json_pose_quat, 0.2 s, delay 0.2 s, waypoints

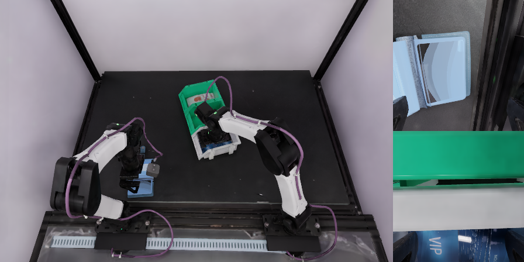R 338 -29 36, 19 5 -98, 29 -96 1, 75. L 143 265 76, -31 -4 -95, -95 -5 31, 86. Camera -170 11 970, 51 3 -86, 2 -100 -2
{"right": {"position": [0.338, -0.029, 0.036], "rotation": [0.010, -0.985, -0.145, -0.097], "gripper": 0.075}, "left": {"position": [0.143, 0.265, 0.076], "rotation": [0.122, 0.717, -0.679, -0.099], "gripper": 0.086}}

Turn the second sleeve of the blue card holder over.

{"right": {"gripper": 0.076}, "left": {"position": [0.164, 0.270, 0.099], "rotation": [0.086, 0.725, -0.678, -0.081], "gripper": 0.087}}
